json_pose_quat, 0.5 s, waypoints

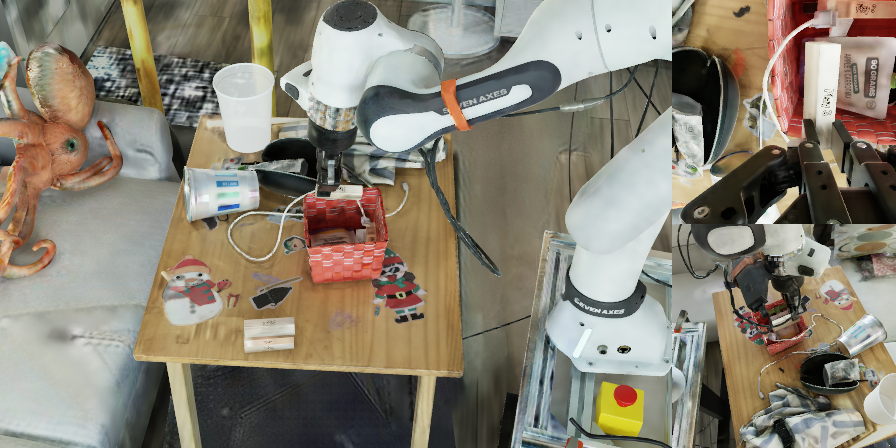R 465 84 136, 13 -9 -99, -30 94 -13, 16. Camera 173 1081 1066, 19 -69 -70, -96 -26 0
{"arm": {"position": [0.465, 0.084, 0.136], "rotation": [0.059, -0.158, 0.984, -0.056], "gripper": 0.016}}

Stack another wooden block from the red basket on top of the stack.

{"arm": {"position": [0.502, 0.282, 0.130], "rotation": [-0.005, -0.185, 0.980, 0.075], "gripper": 0.000}}
